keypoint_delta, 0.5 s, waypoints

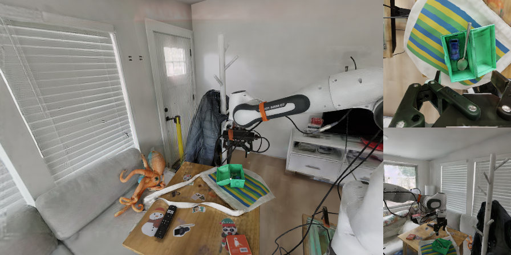R 213 468 727, 0 100 0, -93 0 37, 88. Camera 632, -3 36 93, 100 7 0

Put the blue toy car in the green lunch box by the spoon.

R501501502495501502503500498
